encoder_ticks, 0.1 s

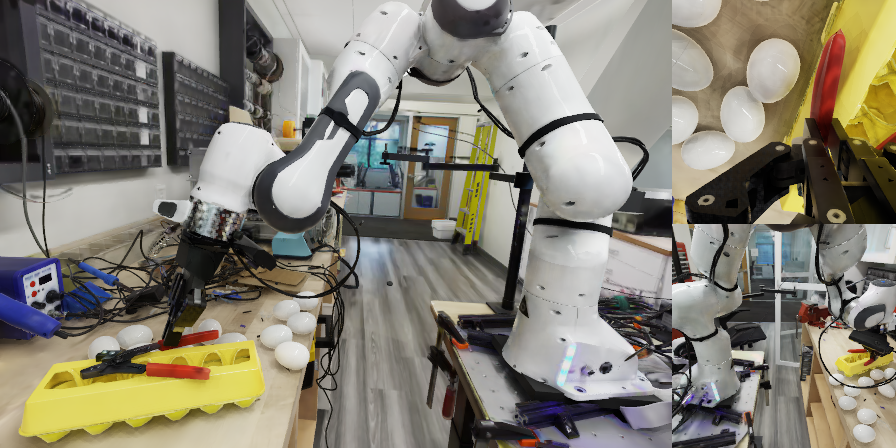R joints -29 31 36 -123 -21 166 -17, 636 110 90, 28 20 -94, -59 81 0, 12. Camera 368 566 383, 5 -98 -21, -100 -6 5
1713,2399,2453,650,1808,3940,1850,12

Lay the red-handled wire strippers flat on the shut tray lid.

1698,2407,2475,659,1812,3920,1818,2
